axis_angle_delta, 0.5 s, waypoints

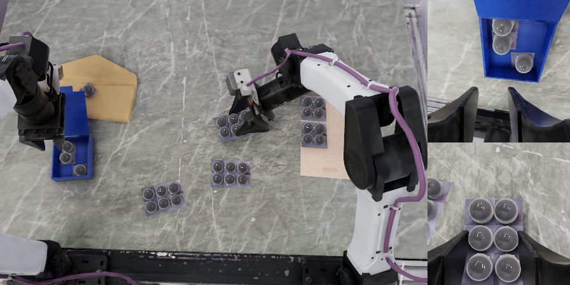R 340 -61 50, -28 81 -51, 95 30 -5, 50. L 255 333 103, 4 14 -99, 13 -98 -14, 30. Camera 15 -10 833, 33 0 -94, 3 -100 1

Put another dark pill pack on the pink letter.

right position: -0.9 5.9 4.4; rotation: 0.01 -0.08 -1.00 27.3; gripper: 4.5
left position: 2.1 -3.3 0.1; rotation: -0.11 -0.03 0.99 14.4; gripper: 3.7
